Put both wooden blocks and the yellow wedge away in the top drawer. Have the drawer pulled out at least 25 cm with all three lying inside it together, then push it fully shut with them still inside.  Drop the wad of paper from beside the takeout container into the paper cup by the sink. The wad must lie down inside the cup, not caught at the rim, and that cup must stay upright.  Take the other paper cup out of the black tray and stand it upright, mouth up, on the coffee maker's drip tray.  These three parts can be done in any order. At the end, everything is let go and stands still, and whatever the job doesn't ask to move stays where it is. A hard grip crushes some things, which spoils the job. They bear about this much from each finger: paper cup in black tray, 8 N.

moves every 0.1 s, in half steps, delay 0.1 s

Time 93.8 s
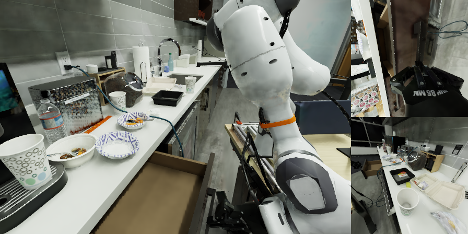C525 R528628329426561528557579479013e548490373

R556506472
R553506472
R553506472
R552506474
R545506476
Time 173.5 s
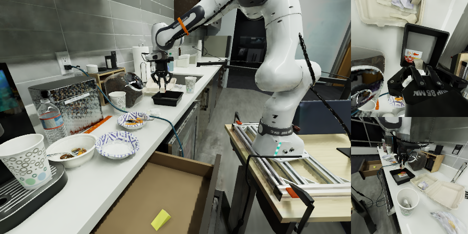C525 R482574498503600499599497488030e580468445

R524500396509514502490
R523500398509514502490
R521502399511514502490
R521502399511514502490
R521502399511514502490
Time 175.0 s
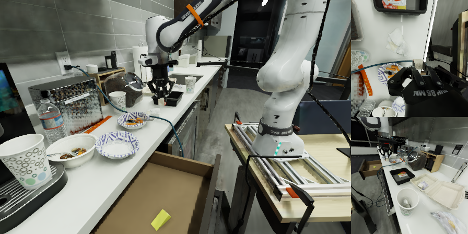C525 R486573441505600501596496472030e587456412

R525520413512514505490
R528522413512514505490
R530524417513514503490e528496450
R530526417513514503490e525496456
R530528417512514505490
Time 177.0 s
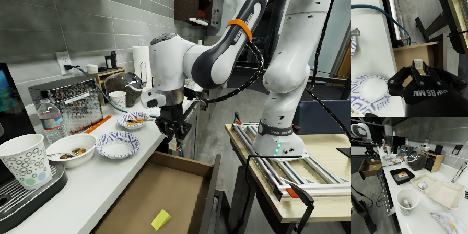C525 R502592376507599513587500450030e586456402

R493580404490504502490
R487586409489504501490
R483590413492504501490
R480592416493504502490
R482598429493504502490
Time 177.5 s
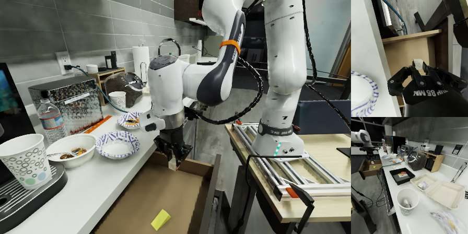C525 R501604364507599512586500449030e568464413

R486596440493504502490
R488588453495502503490
R489576458495502503490
R490562465493502505490
R492550467495502506490e464532490
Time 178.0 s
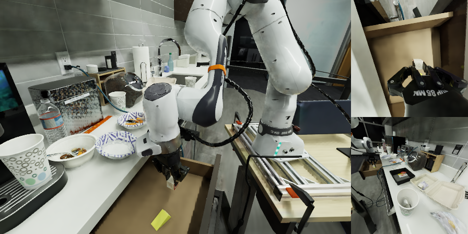C525 R500620358509599512586499449030e553474414

R494540471495502506490e474524488
R497530473496500507490
R497524473496500507490
R498522475496500507490
R497522476493502508490
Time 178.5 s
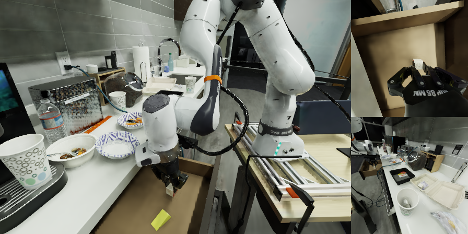C525 R499626357509599512586498449030e548479413

R500524476493502508490
R500522476495502506490
R501518474495500506490
R500512473495500506490
R500508473495500506490
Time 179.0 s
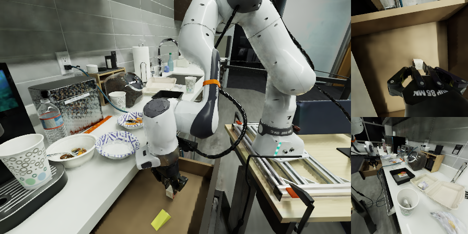C525 R499629358509599512586499448030e547480412

R501504474495500506490
R501504474495500506490
R501504474495500506490
R503504479495502506514
R505502485497502503514
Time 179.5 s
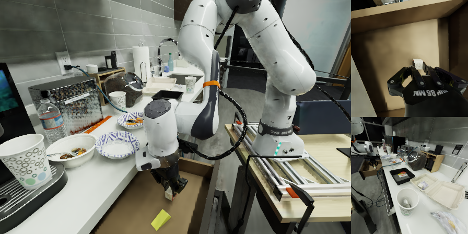C525 R498630356507599511586500449030e546481412

R505500494499500502514
R506500500500500500509
R504498501
R504498501
R503498503
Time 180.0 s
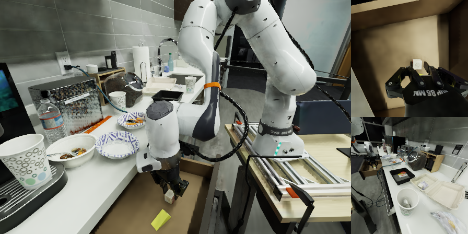C525 R499630354506599510585500448044e546482412

R502498501
R500496503
R500496503
R500496503
R500498503
R500498503
R500498503
R500498503
R500498503
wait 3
R501462508
R503424515
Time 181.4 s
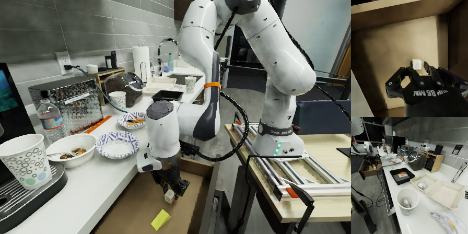C525 R499630354506599510585500448044e547480413

R510392540499506502500
R518372568500510503500
R528368593503514503500
R534370607505516504500
R535380618505516507500
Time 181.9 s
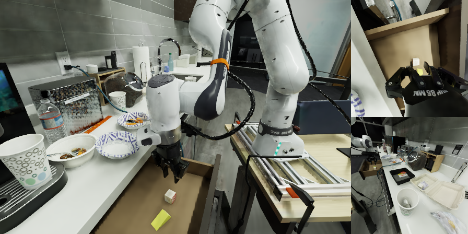C525 R500610361506600504580498440044e563468414

R531390625506516508500
R520412626508514509500
R510430623509512514500
R504440612509510514500
R499446602507508514500
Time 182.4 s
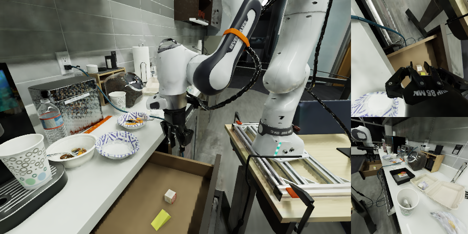C525 R505596379506600503572498431044e588456402

R495448597504508511500
R495452588501508508500
R494454583498508506500e546498484
R498456578496508505500
R500458574495508503500
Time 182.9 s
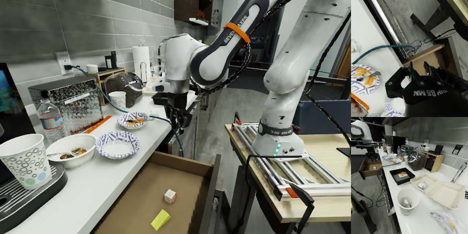C525 R504589400500600507565505424044e600455392

R499460571492508503500
R499462571492506503500
R498462572493506502500
R498466575493508502500
R497468580493508502500
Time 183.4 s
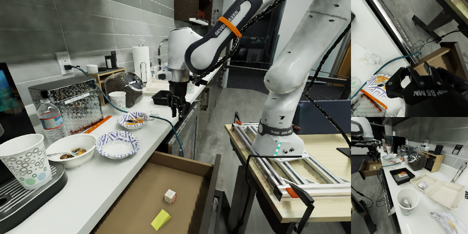C525 R504584417497600506558506419044e603454392

R494468580493508502500
R490470582492508503500
R487470582490508502500
R484472582490508502500
R480476584490508502500
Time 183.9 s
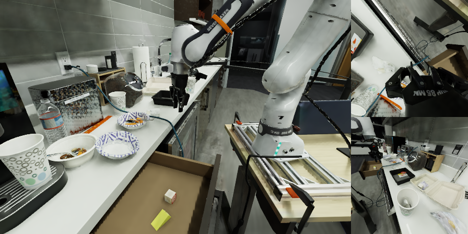C525 R505580435494600506549508413044e603454394

R478480584490506502500
R475486584490506502500
R472490587489506501500
R469494590489506501500
R468496592489506501500
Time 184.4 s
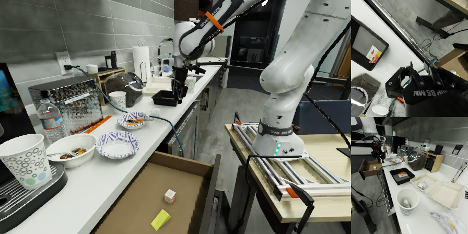C525 R504577452492599506541508409044e600454398

R467500593489506501500
R466500595489506501500
R466502595490506502500
R467502596490506502500
R466504597489508504500
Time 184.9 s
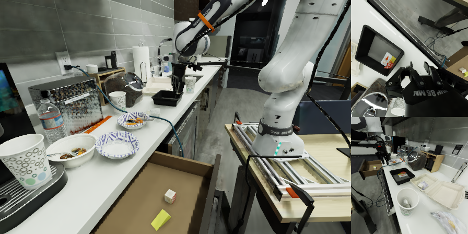C525 R502576469490599505533508406044e595454408

R466504597489508504500
R466504600489508504500
R467504602490508502500
R467506602490508502500
R467506602490508502500
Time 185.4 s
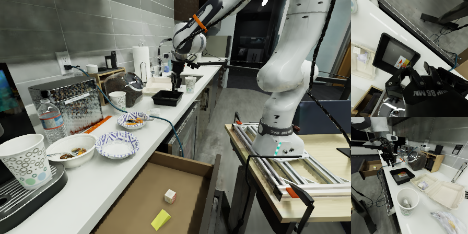C525 R500575487487599504525507403044e591456419

R467508602489510501500
R469508600489510501500
R469508603489512501500
R469510606490512502500
R470510604490514502500e460542579
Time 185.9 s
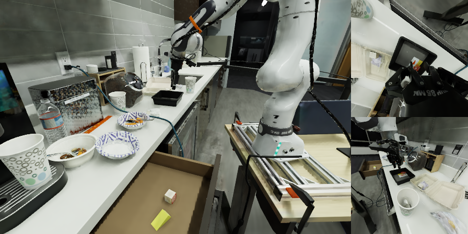C525 R497574505484599504517506402044e588459430

R472512605490514502500e459546578
R469512603490514502500
R464512599490512502500
R463514598487512502500
R463514600487512502500
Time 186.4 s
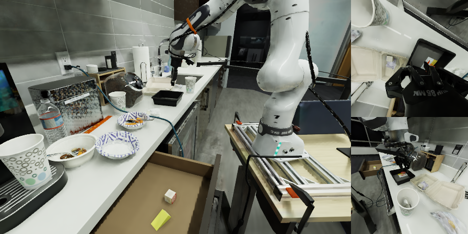C525 R496573524482598504508506400044e584464441

R463516600489512504500
R464518599489512504500
R468518592490512502500
R470518583490510502500
R474518570490508502500
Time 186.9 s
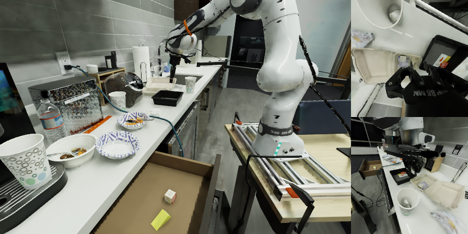C525 R493572540480598504499504400044e580471451

R476520556490506502500
R479520545492506501500
R480520538492504501500
R482518532492504501500
R485518529492504501500
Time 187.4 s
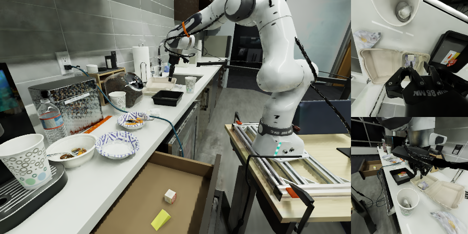C525 R491572549479598504495503400044e578477456

R486518528493502499500
R488520526493502499500
R489520525493502499500
R490520518493502499500
R490520512493500499500
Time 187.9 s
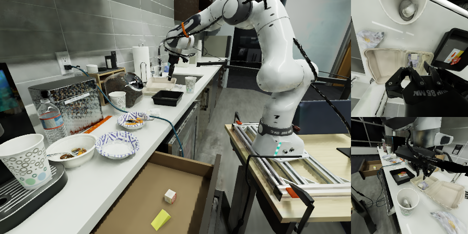C525 R491572553478598504493503400044e577480459

R491520508493500499500
R492520506493500499500
R492520503493500499500
R492520503493500499500
R492518503
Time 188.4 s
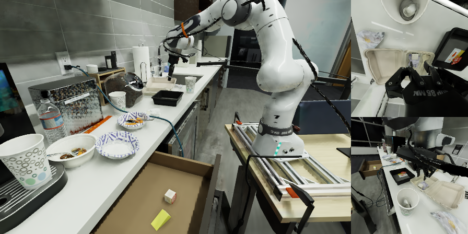C525 R490572554479598503492502400044e576481460

R490512505
R492504503
R496498502
R498494499
R501494498
